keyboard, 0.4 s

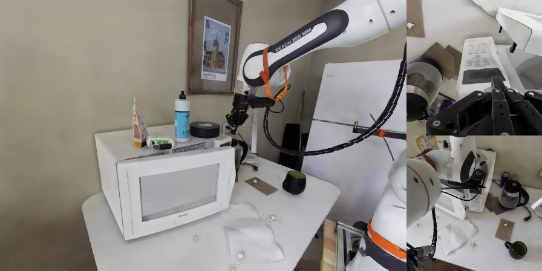R 142 186 718, -12 98 17, -77 1 -64, 0. Camera 544, 1 28 96, 100 -4 0

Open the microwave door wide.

> a26 s11 k1 q1 l1 x1
